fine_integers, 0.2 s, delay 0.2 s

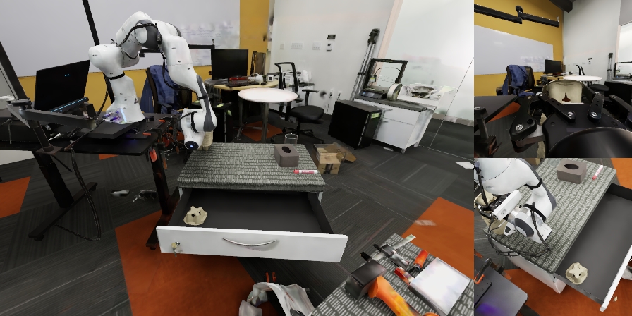R 403 149 244, -10 97 23, 99 11 -5, 88. Camera 817 -1062 598, -15 87 -47, 99 17 0
40325,14882,24372,-9926,-10492,-11848,8820

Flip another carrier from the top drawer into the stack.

40231,13366,21629,-11968,-12148,-11045,8820
